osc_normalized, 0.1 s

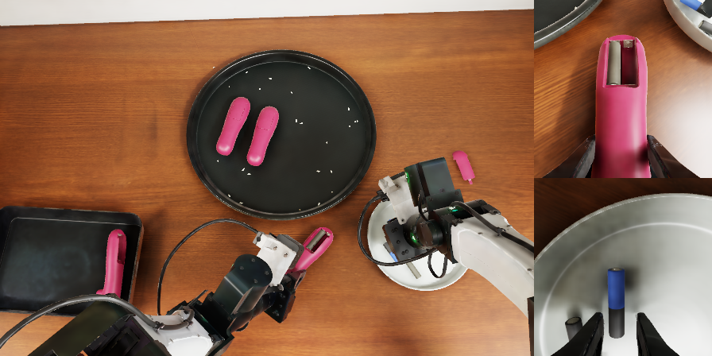R 281 -172 26, 23 11 -97, 42 -91 0, 21. L 216 21 31, 50 -58 -64, -60 -77 23, 30. Camera 29 37 925, 37 3 -93, 0 -100 -3

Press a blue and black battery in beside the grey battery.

[0.000, 0.000, 0.000, 0.002, -0.002, -0.003, 0.53, 0.000, 0.000, 0.000, 0.000, 0.000, 0.000, 0.61]
